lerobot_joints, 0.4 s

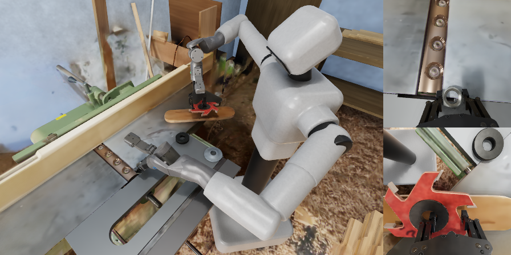R joints -38 101 35 -121 32 32 68, 303 -243 86, 0 31 -95, 100 1 1, 46. L joints -71 32 76 -80 -82 49 10, 594 45 35, 51 -43 -75, -64 -77 1, 35. Camera 441 543 758, -9 -69 -72, -99 14 0
{"right_j1.pos": -37.7, "right_j2.pos": 100.7, "right_j3.pos": 34.9, "right_j4.pos": -121.2, "right_j5.pos": 31.8, "right_j6.pos": 31.6, "right_j7.pos": 68.4, "right_grip.pos": 64, "left_j1.pos": -71.0, "left_j2.pos": 31.9, "left_j3.pos": 75.9, "left_j4.pos": -79.8, "left_j5.pos": -81.9, "left_j6.pos": 48.8, "left_j7.pos": 9.6, "left_grip.pos": 49}

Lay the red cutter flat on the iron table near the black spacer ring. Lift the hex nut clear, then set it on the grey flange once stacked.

{"right_j1.pos": -36.1, "right_j2.pos": 97.3, "right_j3.pos": 35.2, "right_j4.pos": -120.6, "right_j5.pos": 32.5, "right_j6.pos": 31.8, "right_j7.pos": 69.9, "right_grip.pos": 0, "left_j1.pos": -72.8, "left_j2.pos": 33.9, "left_j3.pos": 77.4, "left_j4.pos": -76.7, "left_j5.pos": -78.6, "left_j6.pos": 47.6, "left_j7.pos": 2.9, "left_grip.pos": 0}
